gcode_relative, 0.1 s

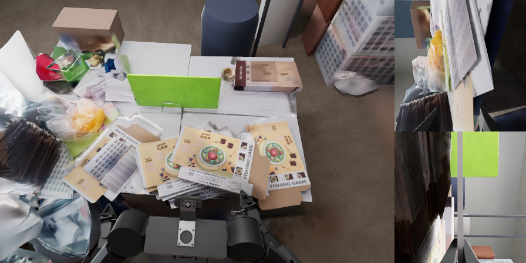R 285 -270 134, 93 37 -1, 1 1 100, 4. L 185 463 52, 94 24 -24, -23 -6 -97, 33. Camera -101 -35 1410, 51 2 -86, 5 -100 1

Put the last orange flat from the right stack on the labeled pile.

T1 G91 G1 X4.7 Y7.5 Z-2.6 A-0.1 B0.5 C2.7 S0.0
T2 G91 G1 X0.0 Y0.0 Z0.0 A0.0 B0.0 C0.0 S33.9
